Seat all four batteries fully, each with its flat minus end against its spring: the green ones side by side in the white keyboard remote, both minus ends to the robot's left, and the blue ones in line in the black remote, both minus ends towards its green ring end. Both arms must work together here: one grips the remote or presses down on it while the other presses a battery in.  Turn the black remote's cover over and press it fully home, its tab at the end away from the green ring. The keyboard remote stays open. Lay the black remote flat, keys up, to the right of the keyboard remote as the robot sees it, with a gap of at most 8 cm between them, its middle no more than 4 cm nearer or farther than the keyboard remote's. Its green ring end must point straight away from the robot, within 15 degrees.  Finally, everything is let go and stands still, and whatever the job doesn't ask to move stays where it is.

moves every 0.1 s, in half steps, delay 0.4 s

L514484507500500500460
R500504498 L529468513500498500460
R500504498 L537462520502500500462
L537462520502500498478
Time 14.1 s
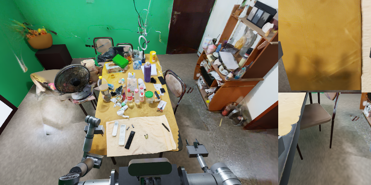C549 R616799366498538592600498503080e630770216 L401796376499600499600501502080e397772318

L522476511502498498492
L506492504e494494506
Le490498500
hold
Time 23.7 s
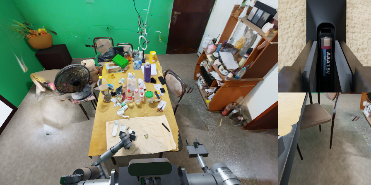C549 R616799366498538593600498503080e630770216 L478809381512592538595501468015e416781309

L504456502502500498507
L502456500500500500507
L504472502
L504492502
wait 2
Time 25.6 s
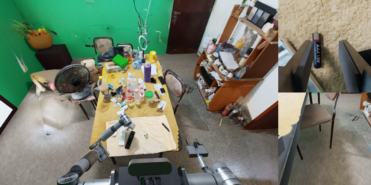C549 R616799366498538593600498503080e630770216 L471806403508598515585501447022e413757337

hold
L500518502e500506496
L498548502e499516488
L496554500e499518486
L496530498e500510492
L498508498
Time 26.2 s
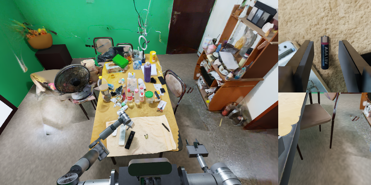C549 R616799366498538593600498503080e630770216 L471806405509599515585500447022e412756339

hold
hold
hold
L500500500500498502478
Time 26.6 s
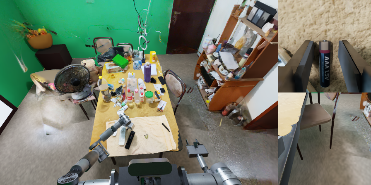C549 R616799366498538593600498503080e630770216 L470814405509599514585500447022e412758337

L500500500500498500478
L502500498500500500491
L498500500500500502491
L500500500500500500491
L504462498
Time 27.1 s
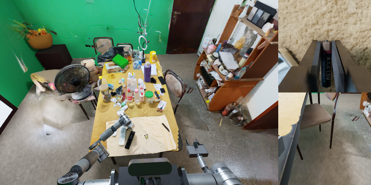C549 R616799366498538593600498503080e630770216 L470814405508599514585500448009e412758337

L506426498498500496491
L508446504
L502484504
hold
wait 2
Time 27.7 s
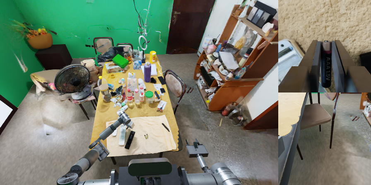C549 R616799366498538593600498503080e630770216 L470804405510599514585499448009e412756338

hold
L502502494502500502491e502508494
L507506482510500502491e503528478
L516510463516498501491e504554454
L519510443520494499491e509574432
L519500429522490493491e510582414
L516490419521486487491e510582402
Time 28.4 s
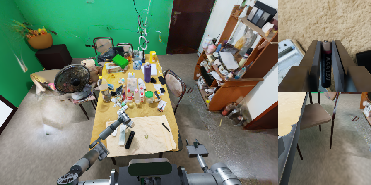C549 R616799366498538593600498503080e630770216 L471805404509598516585500448009e413758337

L508482418519484485491e511574400
L499478424517482483491e510560406
L493480438511482482491e508546422
L492490460505490488491e504526450
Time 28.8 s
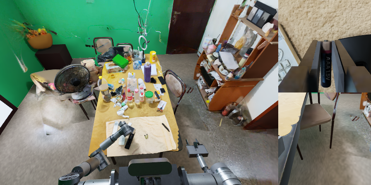C549 R616799366498538593600498503080e630770216 L473804393509594533589507455009e414771323

L499500482e501510480
L500502496
hold
hold
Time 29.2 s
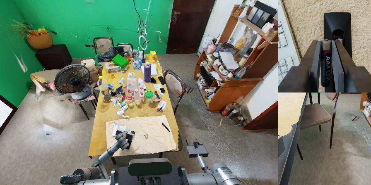C549 R616799366498538593600498503080e630770216 L473799380515588545594501467009e416783307

hold
L501516484e497508482
L506548450e484524445
L509556440e481526435
L504532464e490514465
L500510490
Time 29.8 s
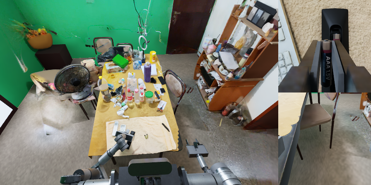C549 R616799366498538593600498503080e630770216 L473799378516588545595500467009e416784303

hold
hold
hold
L498504498e498502496
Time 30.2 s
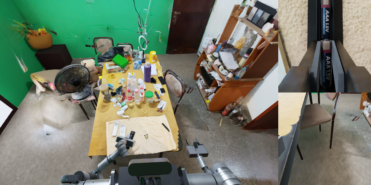C549 R616799366498538593600498503080e630770216 L474807370516588545595500467009e414788295

L496512494e496504490
L496516492500500502491e496504490
L498510496e498500498
hold
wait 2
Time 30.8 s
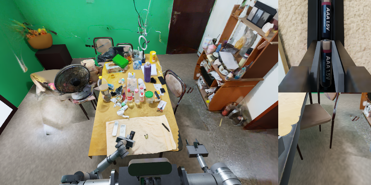C549 R616799366498538593600498503080e630770216 L474808370516588545595500467009e413788294

hold
L500500500500500500514
L500500500500500500506
hold
hold
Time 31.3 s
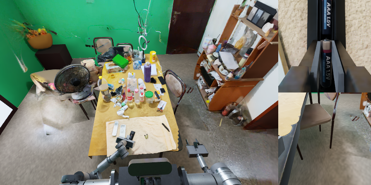C549 R616799366498538593600498503080e630770216 L474809369515588545595500467009e413788294

hold
hold
hold
L502482498
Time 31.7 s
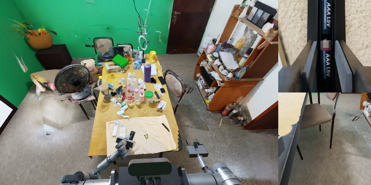C549 R616799366498538593600498503080e630770216 L474809369515588545595501467015e413788294

L504466498
L506458500500502498507
L504456502500502498507e540496506
L502474504e532500497
L506492500
hold
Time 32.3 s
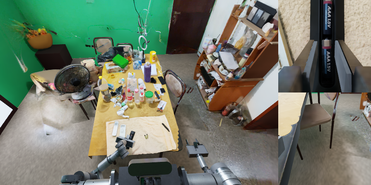C549 R616799366498538593600498503080e630770216 L473804369514588545595501468020e415788296

hold
L515480513500500500494
L533460526498500500494
L540446536
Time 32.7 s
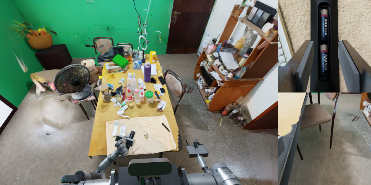C549 R616799366498538593600498503080e630770216 L474800369516588545594501467022e420787297

L538444538
L536444536
L538446536
L523466523e508474540
L508488506e489490520
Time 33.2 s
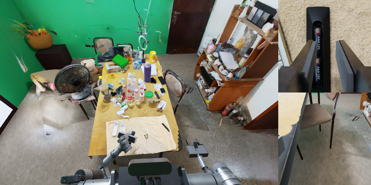C549 R616799366498538593600498503080e630770216 L480792374515588544594501467017e427783305

L496498504
hold
hold
hold
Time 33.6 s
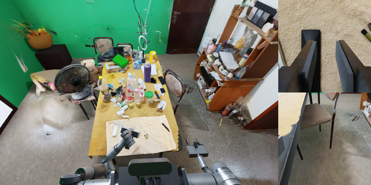C549 R616799366498538593600498503080e630770216 L486784380516588545594500467017e433777313

L504502500e498500502
L516508503498502500500e500494510
L530516505492506500500e501486520
L542526506488506501500e503478530
L548532508484504501500e504470538
L552538506480502501500e504464546
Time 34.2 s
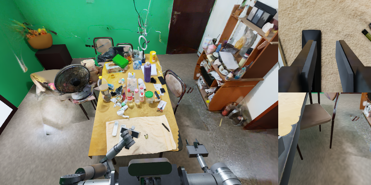C549 R616799366498538593600498503080e630770216 L486785380516588544594500467017e432776315

L550542504476498503500e506456550
L544546502472496503500e506450554
L536546502468492503500e506446554
L528542499466486502500e508440554
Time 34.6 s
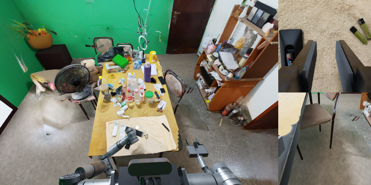C549 R616799366498538593600498503080e630770216 L496792380517593533593496464017e432771321

L520536499464478502500e506438552
L512526501464474502500e506434550
L508516502466470502500e506434546
L508506504466466502500e508434542
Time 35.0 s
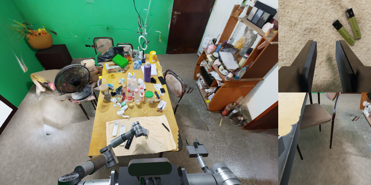C549 R616799366498538593600498503080e630770216 L506804379515599507595487473017e433759333

L506498506468464503500e508434536
L506490510472462501500e505440532
L505484514476464499500e503446526
L503482516478468499500e505452520
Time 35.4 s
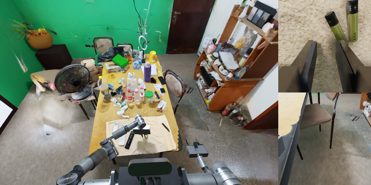C549 R616799366498538593600498503080e630770216 L509809377515598485599484496017e434748341

L503482516484474499500e505458516
L505486514490480500500e505468512
L502492510494488502500e506480506
L500496506e504492502
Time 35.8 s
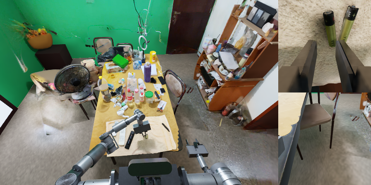C549 R616799366498538593600498503080e630770216 L510807379522593469595486527017e435736348

hold
hold
hold
hold
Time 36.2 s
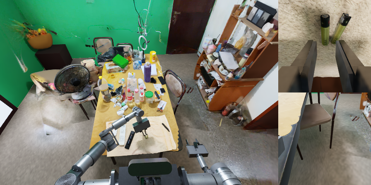C549 R616799366498538593600498503080e630770216 L511805381526590466591488539017e436731350

L500516500e502506496
L500548500e508516492
L500556498500498500500e510518490
L500528496e504510494
L500506498
hold
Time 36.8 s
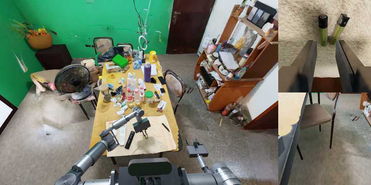C549 R616799366498538593600498503080e630770216 L512809381527590466591488540017e437731349

hold
hold
L500502500500500500483
L500500500500500500483
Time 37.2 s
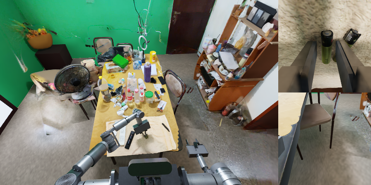C549 R616799366498538593600498503080e630770216 L512812381527590466591488541017e438733348

L500500500500500500492
L500500500500500500492
L500500500500500500492
L500476500
L498450498498498500492
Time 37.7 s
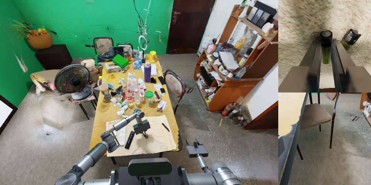C549 R616799366498538593600498503080e630770216 L512813381527590466591488541008e438733349

L500440502
L498444504
L500468504e498502500
L500492504e502508496
L506500496
hold
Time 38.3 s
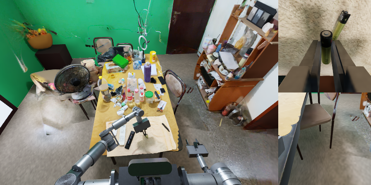C549 R616799366498538593600498503080e630770216 L512802380527590465590489541008e436731350

hold
hold
L498500500502502498492e496502500
L494500502502506498492e494504500
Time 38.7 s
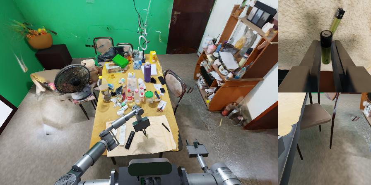C549 R616799366498538593600498503080e630770216 L511800381527590466590489541008e436731350

L490502506504510498492e498502500
L488502507508516496492e492504500
L480502509510522496492e488506499
L475502511512524495492e486508499
L473504513512528495492e484510499
L465506516514532495492e484508499
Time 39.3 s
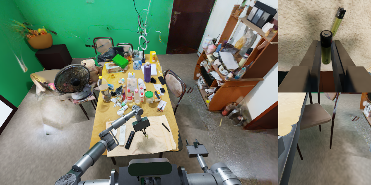C549 R616799366498538593600498503080e630770216 L510800381527590466593486535008e435731350

L465502518514534495492e480510499
L461504518516538495492e480510499
L459502520516540495492e478512499
L453504520516542497492e478512499
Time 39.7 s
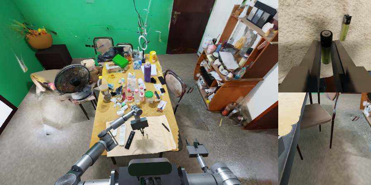C549 R616799366498538593600498503080e630770216 L504801384523593470597479510008e432733350

L453502522516544497492e476512499
L453500522516546497492e476512497
L451500522516546497492e474514497
L449500522516546499492e472514497
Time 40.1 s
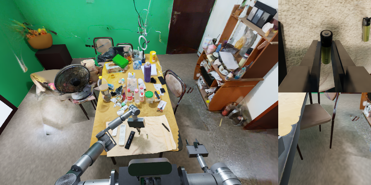C549 R616799366498538593600498503080e630770216 L495802389517595475594477476008e428735350

L447500522514546499492e474512497
L449498522514546501492e474512497
L449496522514544503492e474512497
L449496520512544503492e474512495
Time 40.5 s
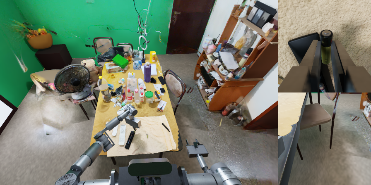C549 R616799366498538593600498503080e630770216 L486801393512597481581479444008e424737349

L449496520510542502492e476512495
L451494518510540502492e476512495
L455492516510538504492e476510495
L457494514508534504492e478508495
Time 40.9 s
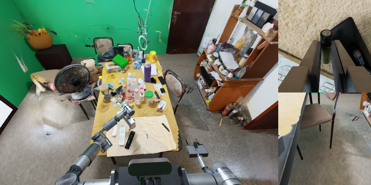C549 R616799366498538593600498503080e630770216 L475801398506599488555487418008e419740349

L461494512506532504492e480508495
L463494510506528504492e482508495
L469494511506524504492e484508495
L474496509504522504492e486506497
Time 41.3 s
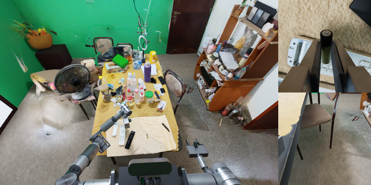C549 R616799366498538593600498503080e630770216 L465799401500600494527494404008e415742348

L480496505502516502492e488504497
L486496503502510502492e490504498
L492498502502506502492e494504498
Le496502498
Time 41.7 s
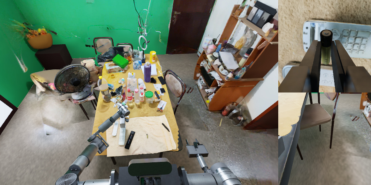C549 R616799366498538593600498503080e630770216 L458798404496600498506498400008e412743347

hold
hold
hold
hold
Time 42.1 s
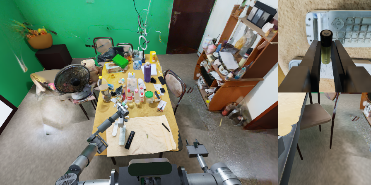C549 R616799366498538593600498503080e630770216 L455798405494600500499499400008e411743347

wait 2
L508516500e502506496
L522548503500502496492e512518491
L524556499e515520489
L512530495e508510494
L504506498
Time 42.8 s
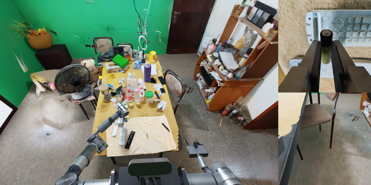C549 R616799366498538593600498503080e630770216 L455798405494600500499500400008e411744347

hold
hold
hold
L496506500e498502498
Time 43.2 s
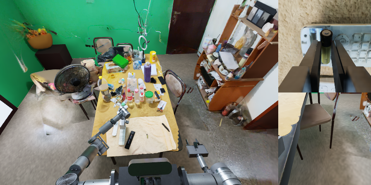C549 R616799366498538593600498503080e630770216 L458806405496600500498499400008e412746345

L490518502500498502492e496506496
L488520503e498504498
L494512500e498502498
L498504500
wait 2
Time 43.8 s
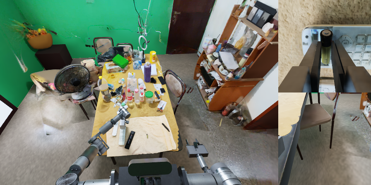C549 R616799366498538593600498503080e630770216 L458808405495600500499500400008e412747345

hold
hold
L500500500500500502514
L500500500500500502506
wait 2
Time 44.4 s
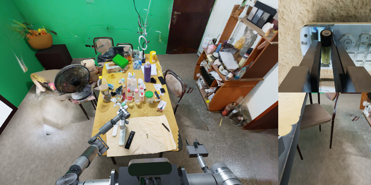C549 R616799366498538593600498503080e630770216 L457809405495600500499500400008e412747345

hold
hold
hold
L502482498500500498500
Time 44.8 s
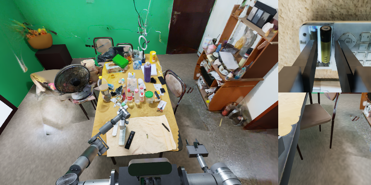C549 R616799366498538593600498503080e630770216 L457809405495600500499500400015e412747345

L504466498
L504458500500500498507
L504456500500500498507
L502474502
L502494502
hold
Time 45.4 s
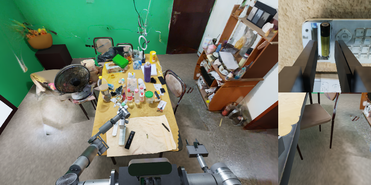C549 R616799366498538593600498503080e630770216 L457805405495600500499500400017e412746345

hold
Le502498500
L506500498500496500500e504498500
L512502499500490500500e508498500
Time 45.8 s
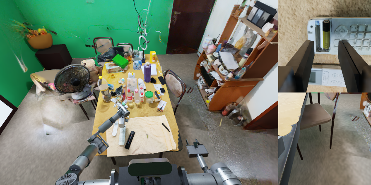C549 R616799366498538593600498503080e630770216 L457800405495600500499500400021e412744346

L518504497500486498500e510500500
L526504493500482498500e510500500
L530506493500478498500e514500501
L534506494502476498500e516500501
L539506490502474498500e516500499
L543506488500470496500e518500499
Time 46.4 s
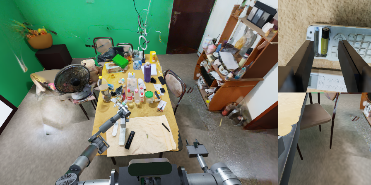C549 R616799366498538593600498503080e630770216 L460801405496600500509500400021e413744347

L547506488500468496500e522500499
L549506486500466496500e524500499
L551506484500464496500e524500499
L553508482500462496500e524498499
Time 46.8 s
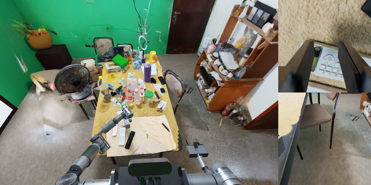C549 R616799366498538593600498503080e630770216 L468802403498600501529501404021e417744347

L553508482500462496500e526498499
L553506482500462496500e526498499
L555506480498460496500e528496497
L553504478498460496500e528496497
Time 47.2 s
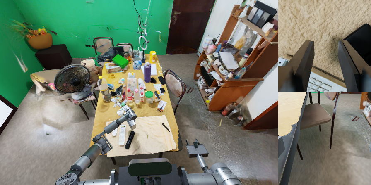C549 R616799366498538593600498503080e630770216 L478803401501600501555500417021e421743346

L555504478498460496500e526498497
L553504478498462496500e526496497
L551502478496462496500e526498497
L549502478496464496500e524498497
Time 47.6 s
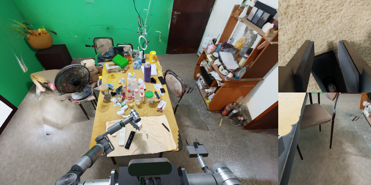C549 R616799366498538593600498503080e630770216 L489805397504600501579498439021e426743346

L547502478498466496500e522498497
L543502480498466496500e518498497
L539502480496470496500e518498497
L537502482496472496500e518498497
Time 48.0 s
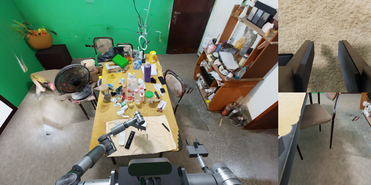C549 R616799366498538593600498503080e630770216 L500805392507600501594494466021e432742346

L535500484498474498500e518498497
L529500485498478498500e516498497
L525500487498482498500e510498496
L519500489498486498500e508498498
